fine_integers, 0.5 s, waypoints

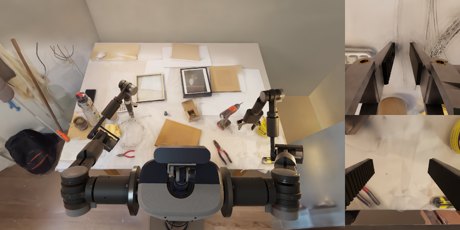R 456 -426 106, -3 0 -100, -1 -100 0, 75. L 615 330 15, 0 1 -100, -97 -23 0, 22. Camera -165 15 1293, 52 2 -85, 1 -100 -1
45646,-42599,10593,-31364,215,503,7480,61475,33005,1511,-24547,19473,133,2191

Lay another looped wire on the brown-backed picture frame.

45646,-42599,10593,-31364,215,503,7480,61542,33101,1467,-24536,19451,77,1625
